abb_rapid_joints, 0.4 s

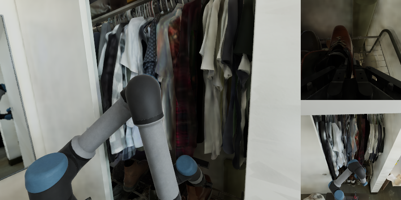R joints -235 -40 119 -197 -60 -44, 545 -335 -93, 64 -4 -77, -6 -100 0, 8. Camera -138 -540 494, 79 59 -18, 59 -81 -6
MoveAbsJ [-235.4,-39.8,119.1,-196.6,-59.6,-44.4], vmax, fine, tool0;
g_MoveTo 8.4;

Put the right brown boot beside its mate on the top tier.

MoveAbsJ [-235.3,-45.1,120.4,-192.8,-59.7,-44.2], vmax, fine, tool0;
g_MoveTo 0.0;
